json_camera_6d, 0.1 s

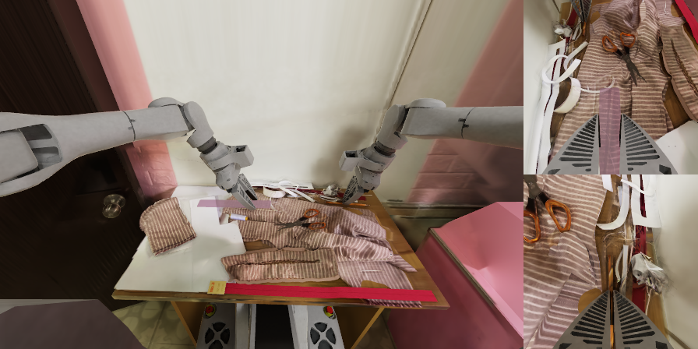R 310 98 776, -17 71 68, 13 -67 73, 2. L -31 94 719, 48 71 51, -12 63 -77, 35. Base. Camera 549, 0 -81 -58
{"right": {"position": [0.310, 0.098, 0.776], "rotation": [-0.976, -0.216, -0.023, 0.130, -0.667, 0.733], "gripper": 0.002}, "left": {"position": [-0.031, 0.094, 0.719], "rotation": [0.869, -0.310, -0.386, -0.115, 0.632, -0.766], "gripper": 0.035}, "base": [0.000, 0.000, 0.000]}

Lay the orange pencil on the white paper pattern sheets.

{"right": {"position": [0.309, 0.097, 0.776], "rotation": [-0.976, -0.218, -0.025, 0.130, -0.668, 0.733], "gripper": 0.000}, "left": {"position": [-0.031, 0.094, 0.719], "rotation": [0.869, -0.310, -0.386, -0.115, 0.632, -0.767], "gripper": 0.031}, "base": [0.000, 0.000, 0.000]}
